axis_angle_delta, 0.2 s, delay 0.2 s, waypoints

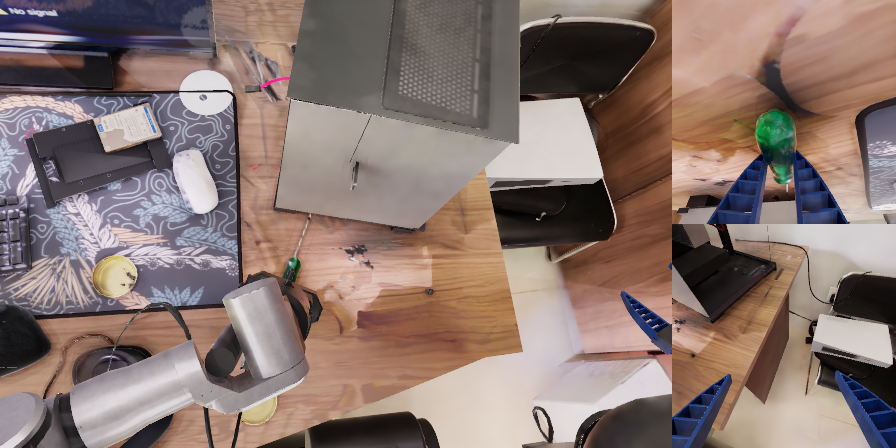R 237 -421 203, 76 29 -58, 34 -94 -2, 102. L 312 121 21, 36 -16 -92, 41 91 0, 23. Camera 169 191 866, 28 -19 -94, -11 -98 16

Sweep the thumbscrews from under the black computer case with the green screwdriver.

left position: 2.5 -1.1 0.1; rotation: 0.03 -0.46 -0.88 0.2; gripper: 0.0
